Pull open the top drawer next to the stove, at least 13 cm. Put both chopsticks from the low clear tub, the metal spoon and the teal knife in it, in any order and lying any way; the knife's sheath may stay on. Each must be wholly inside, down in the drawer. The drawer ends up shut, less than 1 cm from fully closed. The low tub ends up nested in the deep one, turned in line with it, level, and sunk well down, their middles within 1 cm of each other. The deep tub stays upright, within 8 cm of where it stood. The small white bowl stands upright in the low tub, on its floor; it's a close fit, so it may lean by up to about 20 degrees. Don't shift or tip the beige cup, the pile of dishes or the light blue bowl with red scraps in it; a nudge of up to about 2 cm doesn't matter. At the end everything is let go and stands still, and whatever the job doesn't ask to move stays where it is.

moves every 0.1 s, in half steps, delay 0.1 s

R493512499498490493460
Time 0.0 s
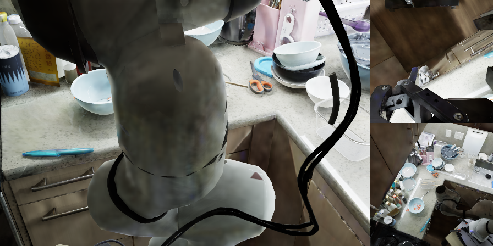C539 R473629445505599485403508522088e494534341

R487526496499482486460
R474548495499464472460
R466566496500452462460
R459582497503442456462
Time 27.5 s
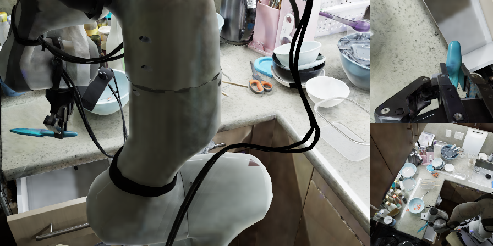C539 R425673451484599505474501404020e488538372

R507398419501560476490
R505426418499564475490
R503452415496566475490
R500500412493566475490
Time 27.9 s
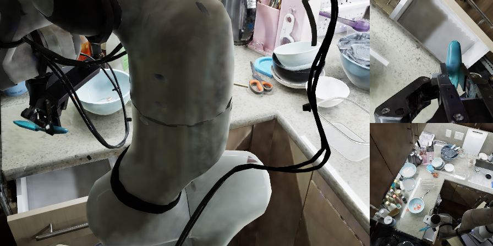C539 R427661438501600505445505417020e490535357

R495536414491568475490
R493580417488566478490
R488610418484564479490
R483624427481558485490
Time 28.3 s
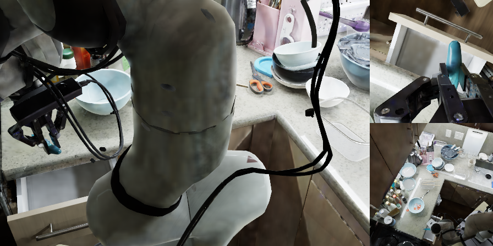C539 R429669424516599499421512440020e488535356

R478626433478554488490
R471602452481542494490
R463582466486534498490
R458548486492520503490
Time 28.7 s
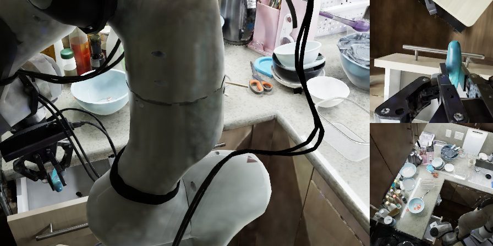C539 R432685413522596486410515460020e484538368

R456524500496510504490
R458508507499504507490
R461502510499502507490
R464500510499500507490
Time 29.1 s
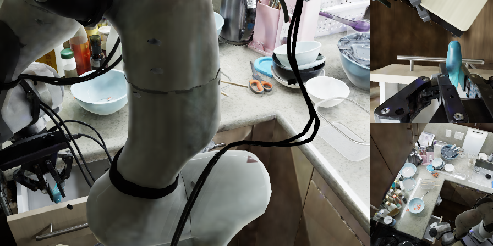C539 R431688412522596483408515464020e483539373

R465502508499500507490
R468502505499500507490
R476504502
R486504498
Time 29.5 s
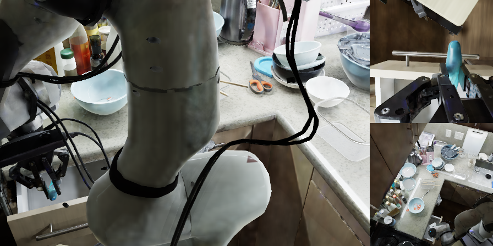C539 R427688413520597484408513464020e483540374

R494502497
hold
hold
hold
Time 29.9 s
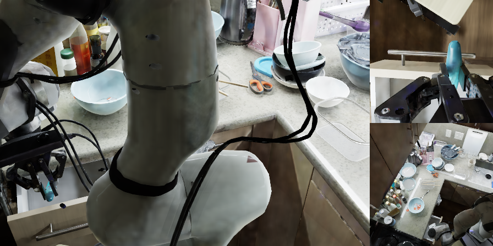C539 R426688413519597483408512464020e482540375

hold
hold
hold
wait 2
R503498500
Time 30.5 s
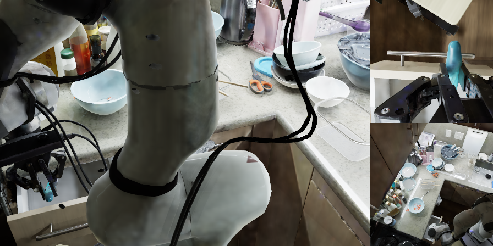C539 R426688413519597483407512464020e482541376

R503498500
R498514517
R491530533502500504490
R484552553500502506490
R479574570499502507490
R475588580500502511490
R471596585502502513490
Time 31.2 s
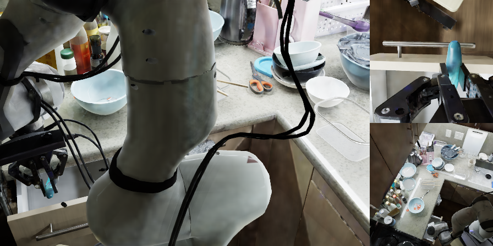C539 R424693421514598484406507466020e481544382

R470588579508502515490
R472578572513500518490
R475562559518500519490
R481550550521500519490
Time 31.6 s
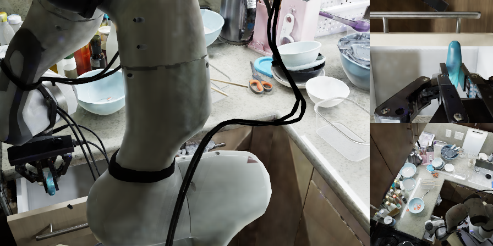C539 R419703432502599490406499467020e480550393

R486546539522500518490
R491548527522500518490
R496552513519498515490
R496556504517498514490
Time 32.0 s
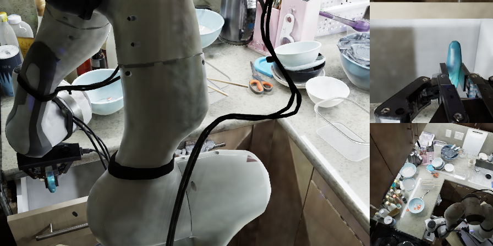C539 R417708439491600501406492467020e478554397

R499560499516498512490
R500562497515498511490
R501566493513496509490
R501568493512496508490
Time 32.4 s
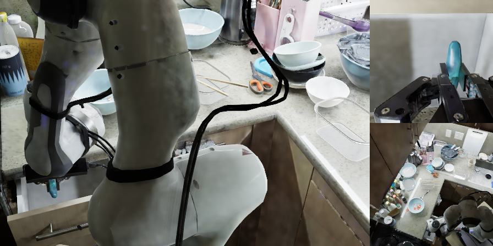C539 R416714441483598510407487467020e472558399

R503570491512496505490
R504570493512496505490
R504568493512496505490
R505566494510496507490
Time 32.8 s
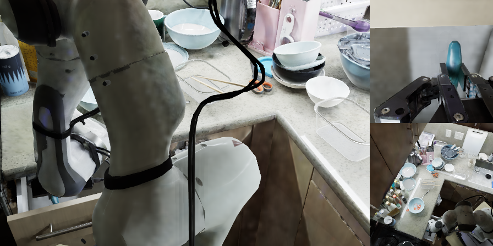C539 R416721440478596516408484465020e462564399

R506554497507498504490
R507540498
R506528503
R504518504
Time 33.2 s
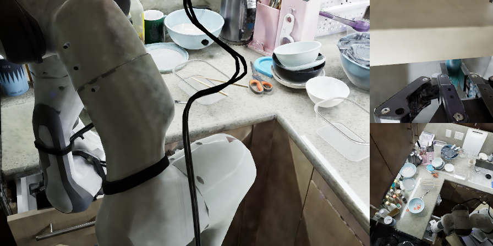C539 R416726439475595518408482465020e457570399

R504516504
R506516503
R504516498
R503514497
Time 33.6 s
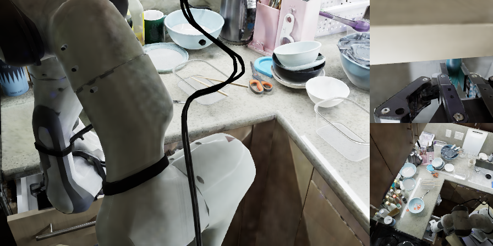C539 R416727440476595519408484464020e455571399

R501508499
hold
hold
hold
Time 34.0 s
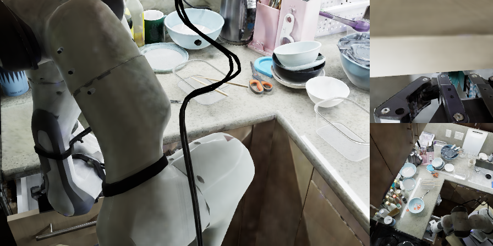C539 R416728440476595519408484463020e454572399

hold
hold
hold
R501498499500500500516
R501498499500500500516
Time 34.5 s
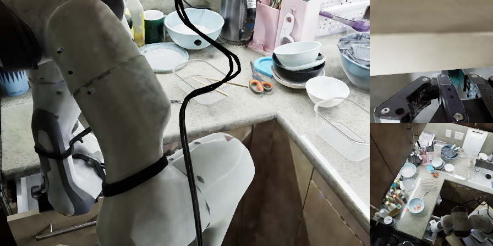C539 R416728440476595519408484463019e454572399

R501498499500500500516
R501498499500500500509
hold
hold
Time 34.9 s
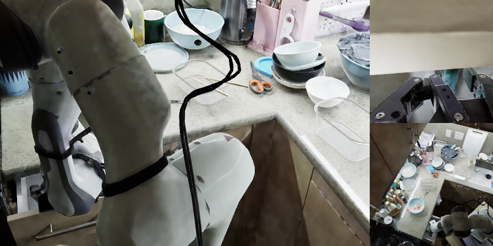C539 R416728440476595519408484463036e454570398

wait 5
R508476494501500496500
R512454490501502493500
R522420482504502487500
R527394476505504483500
R536376470505504480500
R538368465503504479500
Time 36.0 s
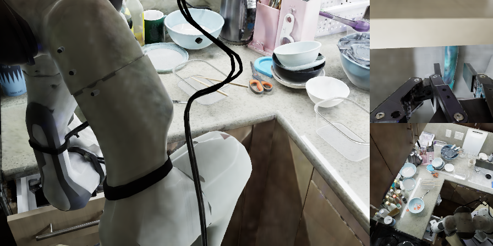C539 R418717440481595523407490465036e457562390

R554374474501502482500
R570382486499500483500
R594400511497496486500
R611416530495494487500
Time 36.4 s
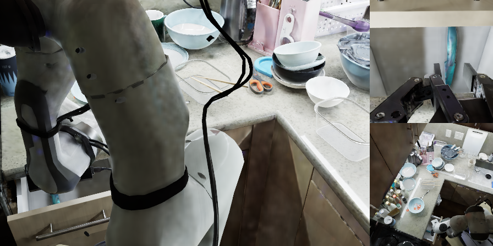C539 R425701438489596524405497467036e467548379

R624430549493490490500
R630438560493490493500
R633442569493488493500
R633444572493486493500
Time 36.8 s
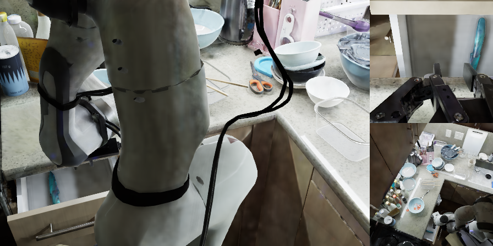C539 R444693447491597521406499466036e483541377

R631444570491486495500
R627444569490484493500
R623442576490484496500
R620442582490484496500
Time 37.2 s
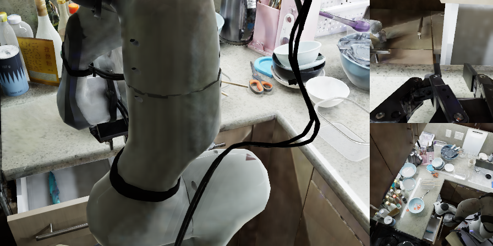C539 R465686458494598517407500463036e493539375

R622442586490484496500
R624444587490486496500
R626444590490486496500
R628446592489486498500
